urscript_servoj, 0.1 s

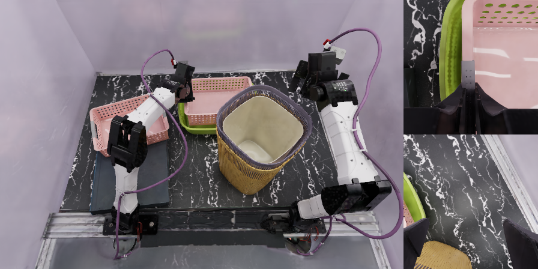R joints 5 82 97 -56 25 21, 363 -332 315, 72 -37 -59, -45 -89 0, 92. L joints -25 119 104 -33 -16 -23, 497 104 129, 68 -3 -73, 4 -100 8, 10. Camera -181 25 951, 51 1 -86, -1 -100 -2
servoj([0.0864, 1.4349, 1.6867, -0.9715, 0.4401, 0.3600]) # right
rq_move(1) # right
servoj([-0.4437, 2.0839, 1.8079, -0.5821, -0.2712, -0.4091]) # left
rq_move(227) # left

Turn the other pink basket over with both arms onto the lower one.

servoj([-0.4379, 2.0366, 1.8251, -0.5801, -0.2676, -0.4129]) # left
rq_move(255) # left
